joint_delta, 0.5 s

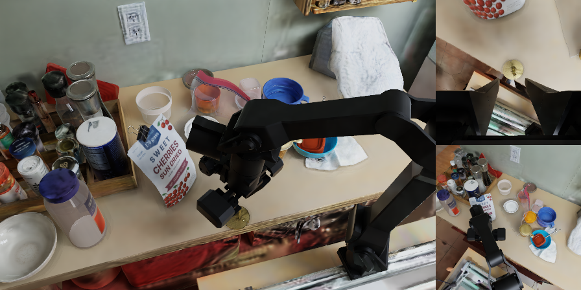R joints 55 85 58 -58 1 23, 154 212 81, 7 5 -100, 52 -85 -1, 46. Camera -194 347 712, 62 -16 -77, -25 -97 0

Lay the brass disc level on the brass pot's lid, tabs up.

R481554417636488352501
